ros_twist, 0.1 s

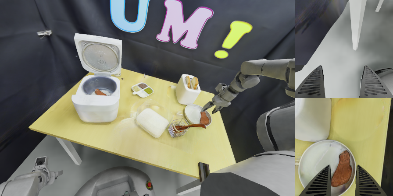R 402 -690 76, 13 -5 -99, -33 -94 0, 74. L 340 343 -227, 35 18 -92, 4 -98 -18, 119. Base. Head -21 46. Camera 53 3 656, 64 -34 -69, -30 -94 18

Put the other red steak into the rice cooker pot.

right_twist: {linear: {x: -0.036, y: -0.005, z: -0.033}, angular: {x: -0.02, y: 0.09, z: 0.00}}
right_gripper: {position: 0.060}
left_twist: {linear: {x: 0.000, y: 0.000, z: 0.000}, angular: {x: 0.00, y: 0.00, z: 0.00}}
left_gripper: {position: 0.119}
cmd_vel: {linear: {x: 0.000, y: 0.000}, angular: {z: 0.00}}
head: {pan: 0.00, tilt: 0.00}
